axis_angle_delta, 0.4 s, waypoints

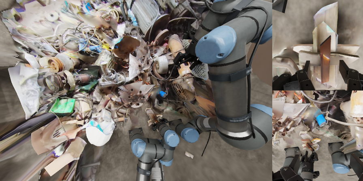R 490 -115 437, -45 6 -89, -14 -99 0, 88. L 129 7 119, 3 -6 -100, -35 94 -7, 54. Camera 385 222 913, 7 -10 -99, -18 -98 9

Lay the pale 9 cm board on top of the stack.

right position: 0.0 0.0 0.0; rotation: -0.46 0.59 -0.67 0.1
left position: -14.2 -4.7 5.3; rotation: 0.76 0.55 -0.36 3.1; gripper: 5.4
